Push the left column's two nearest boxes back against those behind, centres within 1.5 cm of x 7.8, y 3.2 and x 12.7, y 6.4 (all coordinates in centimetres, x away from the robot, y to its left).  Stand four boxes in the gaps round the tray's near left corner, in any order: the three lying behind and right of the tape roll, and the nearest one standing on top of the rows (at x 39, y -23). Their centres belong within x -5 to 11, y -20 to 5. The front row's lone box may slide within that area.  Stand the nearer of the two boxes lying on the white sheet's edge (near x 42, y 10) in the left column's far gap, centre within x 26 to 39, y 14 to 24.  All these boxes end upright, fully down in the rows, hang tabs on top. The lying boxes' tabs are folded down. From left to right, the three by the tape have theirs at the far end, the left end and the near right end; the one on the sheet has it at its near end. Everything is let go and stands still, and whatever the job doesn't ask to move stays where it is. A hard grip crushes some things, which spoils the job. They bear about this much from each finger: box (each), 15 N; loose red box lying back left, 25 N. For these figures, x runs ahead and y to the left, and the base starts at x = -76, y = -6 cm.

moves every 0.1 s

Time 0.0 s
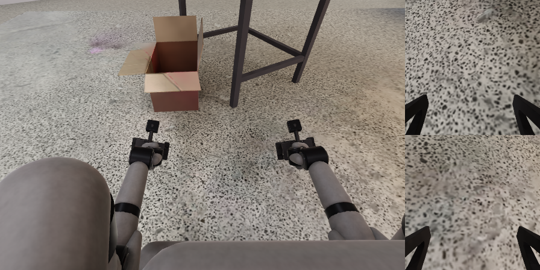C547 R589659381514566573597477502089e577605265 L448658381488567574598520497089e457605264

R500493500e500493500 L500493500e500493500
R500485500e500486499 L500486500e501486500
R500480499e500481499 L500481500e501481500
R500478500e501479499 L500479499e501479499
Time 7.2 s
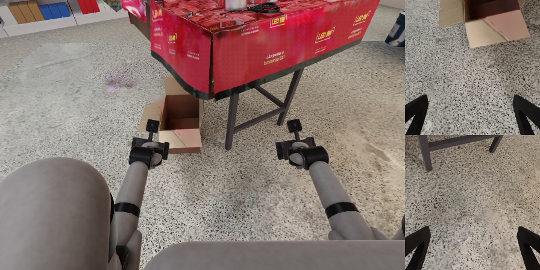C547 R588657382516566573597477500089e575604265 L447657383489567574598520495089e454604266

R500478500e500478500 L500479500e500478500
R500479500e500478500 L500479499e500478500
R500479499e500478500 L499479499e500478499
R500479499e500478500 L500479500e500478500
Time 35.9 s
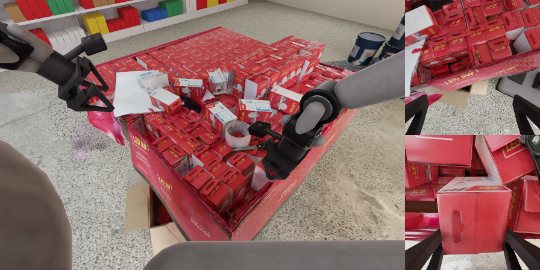C546 R548617325492599508573500568057e584503283 L442574350551582525543501410089e416510250

R498493497500500502500
R499492496
R499491496501499501500
R498492497
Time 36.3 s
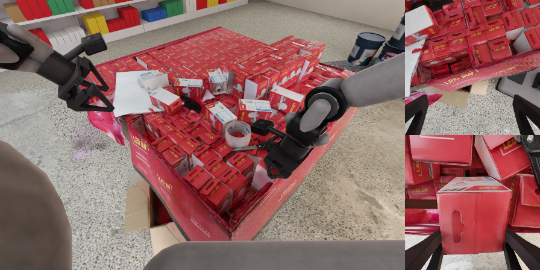C546 R549615324491599509573501568057e586502281 L442574350551582525543501410089e416510250

R498495498
R498498498
R498498497
R498498497
R498498497
R499499498
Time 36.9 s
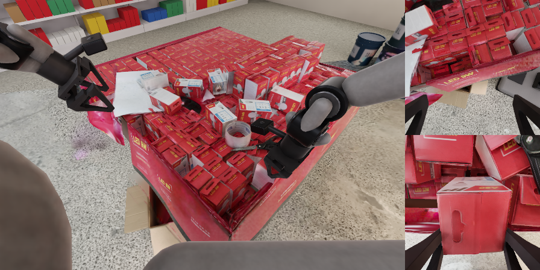C546 R548615324491599509573501568057e586501281 L442574350551582525543501410089e416510250

R499499498
hold
hold
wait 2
R500496500
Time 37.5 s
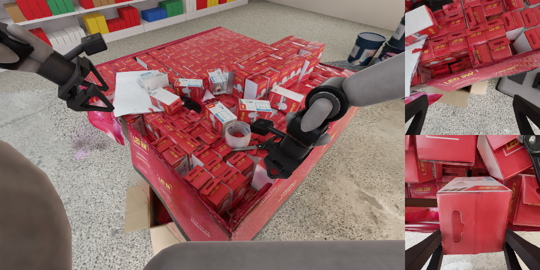C546 R548615324491599508573501569057e586501281 L442574350551582525543501410089e416510250

R500493500
R499491500
R499492500
R498491501
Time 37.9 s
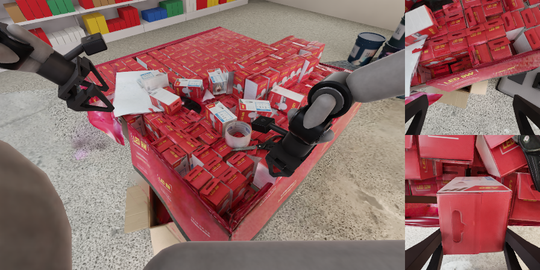C546 R549612324491599509572500569057e586500279 L442574350551582525543501410089e416510250

R498491501
R498491500
R498492500
R498491500
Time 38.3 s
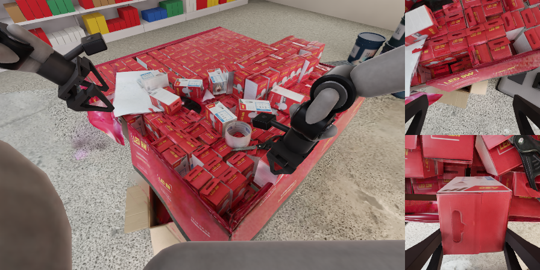C546 R549609324491599509572500569057e586498277 L442574350551582525543501410089e416510250

R498490500
R498490500
R498491501
R499493502
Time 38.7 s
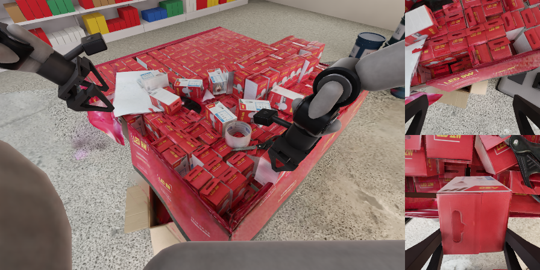C546 R549606324491599509572500569057e586497276 L442574350551582525543501410089e416510250

R500493503
R502493505
R502494505
R503496505
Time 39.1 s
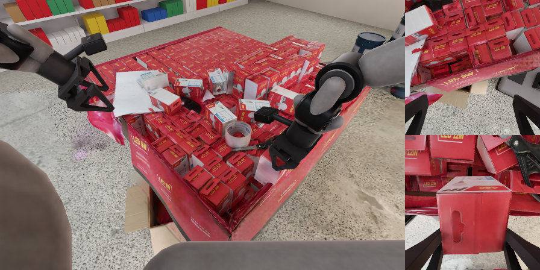C546 R549605324490599507572502569057e587496275 L442574350551582525543501410089e416510250

R505497507
R507497509
R507497510
R504497507
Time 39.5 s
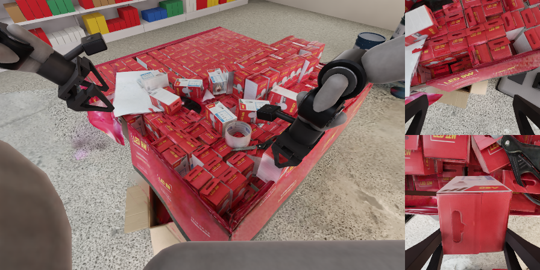C546 R551604325491599507572502569057e587496275 L442574350551582525543501410089e416510250

R502498505e505503500
R501498503e505503500
R501499502
R502501501
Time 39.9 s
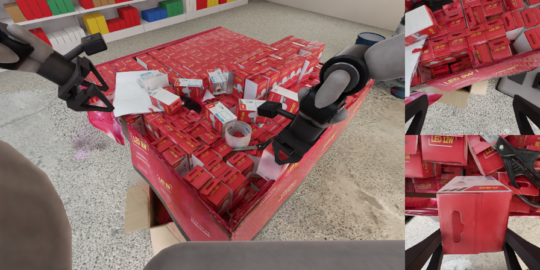C546 R551603327490599508572502569057e588496274 L442574350551582525543501410089e416510250

R502500502
hold
hold
hold
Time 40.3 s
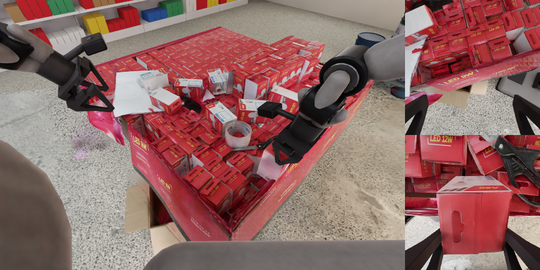C546 R551604327490599508572501569057e588497274 L442574350551582525543501410089e416510250

hold
hold
R499502500
R499505500
R499507500
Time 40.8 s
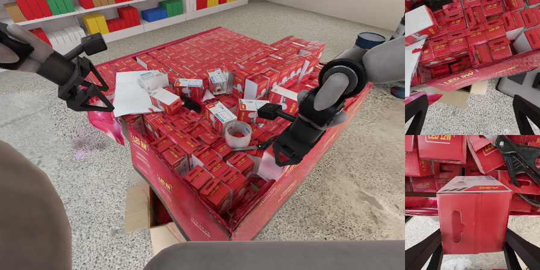C546 R551605326491599508572501569057e588497275 L442574350551582525543501410089e416510250

R499506501
R499506502
R501507503
R501507502
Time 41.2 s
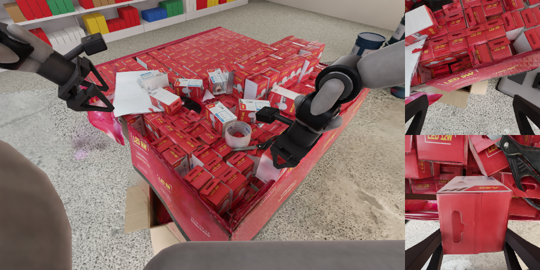C546 R551607326491599508572501569057e588499277 L442574350551582525543501410089e416510250

R501506502
R500506502
R501507503
R501508502
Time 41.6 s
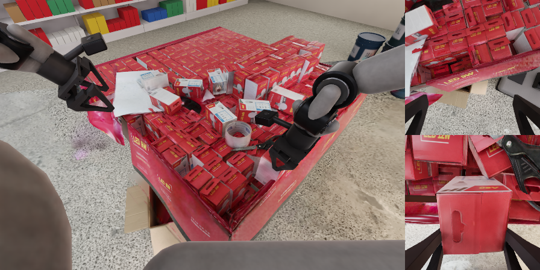C546 R551610326491599508572501569057e588500278 L442574350551582525543501410089e416510250

R501507502
R500506501
R501507502
R501508502
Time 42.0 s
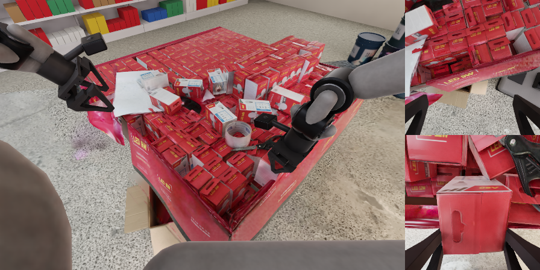C546 R551613326490599508572501569057e588502280 L442574350551582525543501410089e416510250

R501507502
R501506502
R501506502
R501507502
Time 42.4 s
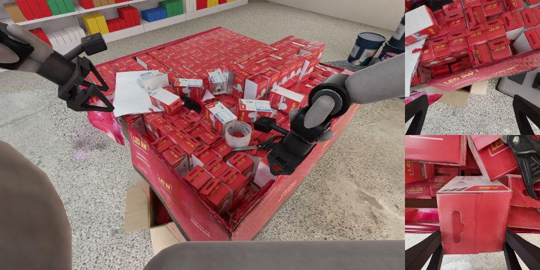C546 R551616326490599508572501569057e588503281 L442574350551582525543501410089e416510250

R501507502
R498505502
R496504503
R493502502
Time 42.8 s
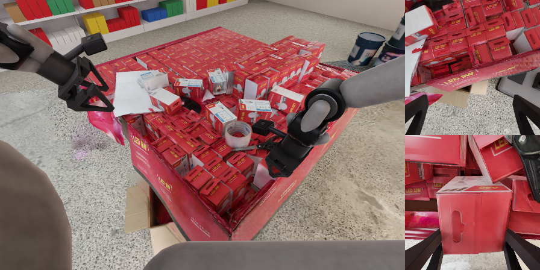C546 R550618327491599508572501569057e587505283 L442574350551582525543501410089e416510250

R493500501
R492499500
R491499499
R489499499
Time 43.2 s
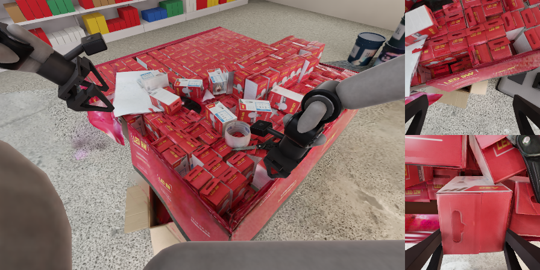C546 R550618326493599508573500569057e587505284 L442574350551582525543501410089e416510250

R488498498
R487498497
R487498497
R490498499
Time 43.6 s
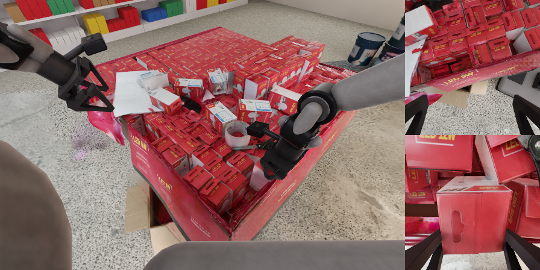C546 R547618325493599509573500569057e586505284 L442574350551582525543501410089e416510250

R492498500
R494498500
R494498500
R496498500
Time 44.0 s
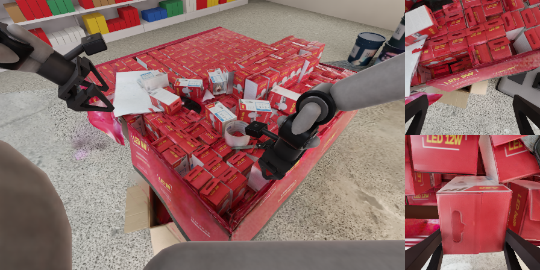C546 R546618325492599509573500569057e586505284 L442574350551582525543501410089e416510250

R498498500
R499499501
R499499500
hold
hold
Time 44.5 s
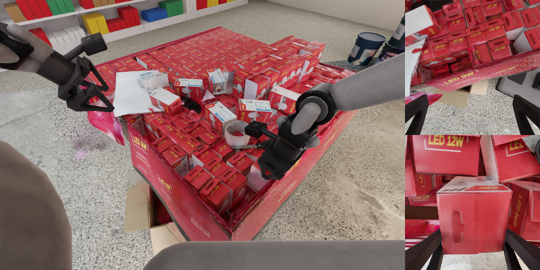C546 R546618325491599509573500569057e586505284 L442574350551582525543501410089e416510250

R502500498
R504501496
R507502495
R508502496
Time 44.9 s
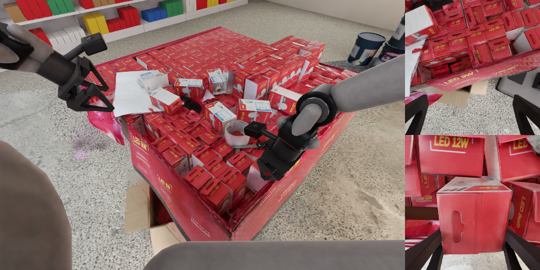C546 R545618325490599509572501569057e586505284 L442574350551582525543501410089e416510250

R509504498
R509505500
R510506502
R509505500
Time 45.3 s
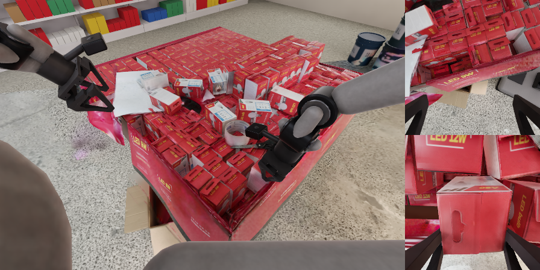C546 R546619325490599509572501569057e587506284 L442574350551582525543501410089e416510250

R510504502
R510505503
R511506504
R510505502
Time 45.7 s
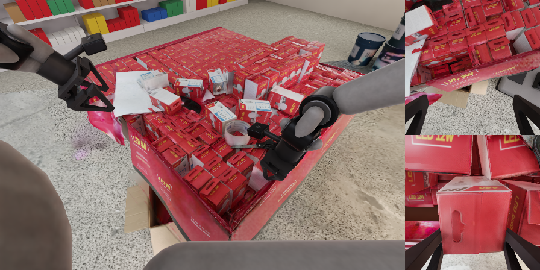C546 R547620326490599509572501569057e587507285 L442574350551582525543501410089e416510250

R508506501498501498500
R507508501497501497500
R505507500497500497500
R505504497497500498500
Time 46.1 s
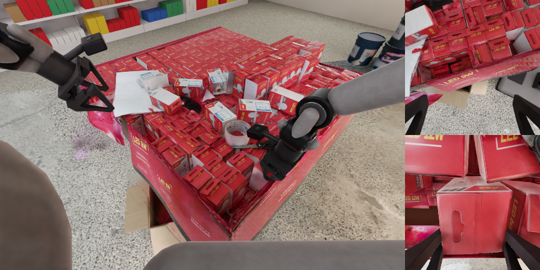C546 R548623327492599508572501569057e586508286 L442574350551582525543501410089e416510250

R506501498
R506500499
R506500498
R506500499
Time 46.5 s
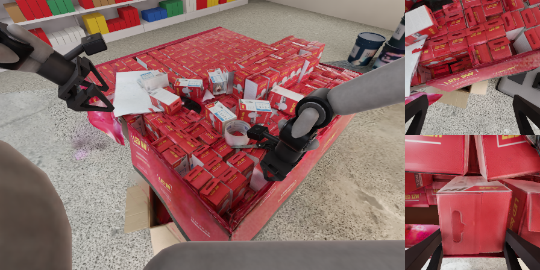C546 R548623327492599507572501569057e586508287 L442574350551582525543501410089e416510250

R504500499
R503500499
R502500499
hold
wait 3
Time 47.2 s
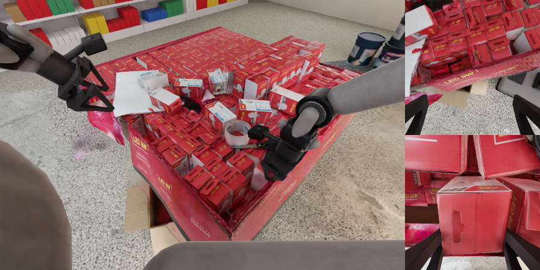C546 R549623327492599507572501569057e586508287 L442574350551582525543501410089e416510250

R500499499500500500510
R499498499500500500510
R499498498500500500507
R498498498
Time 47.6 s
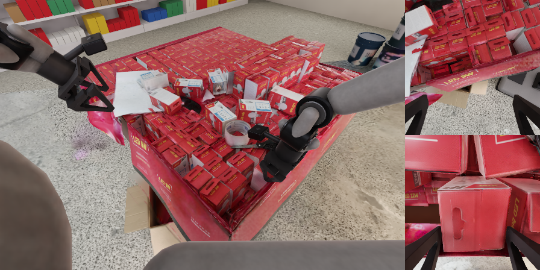C546 R549623327492599506573501569066e586508286 L442574350551582525543501410089e416510250

R499489499
R500481499
R501466502
R500456505502499502500
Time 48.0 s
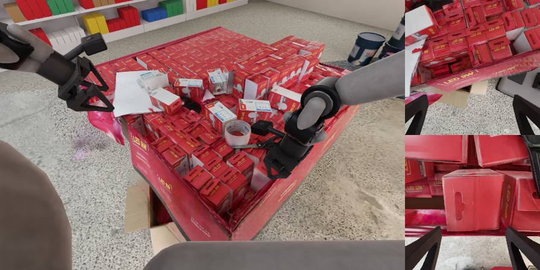C546 R550615326493600505573502568066e587504282 L442574350551582525543501410089e416510250

R512460525508499509500
R526470540512498514500
R538478550514499517500
R538481551514499517500
